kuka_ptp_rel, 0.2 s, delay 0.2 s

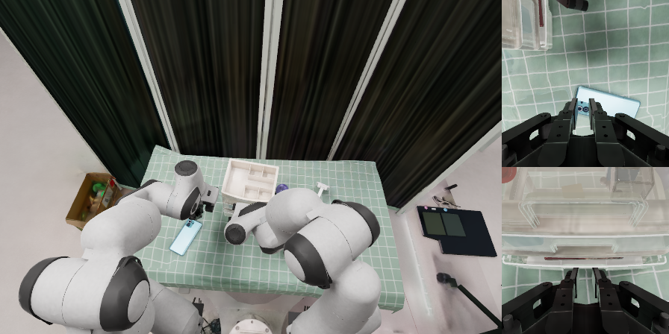R joints 25 13 12 -144 -92 157 84, 396 35 66, 52 -5 -85, -10 -99 0, 18. L joints -22 -19 18 -159 10 141 40, 371 218 163, 0 1 -100, -99 12 0, 15. Camera -89 -6 1210, 56 3 -83, 8 -100 2

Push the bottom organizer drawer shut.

R: PTP_REL {A1 -0.03, A2 0.02, A3 0.00, A4 -0.02, A5 -0.07, A6 0.01, A7 0.07}
R: GRIP(17.9)
L: GRIP(14.5)
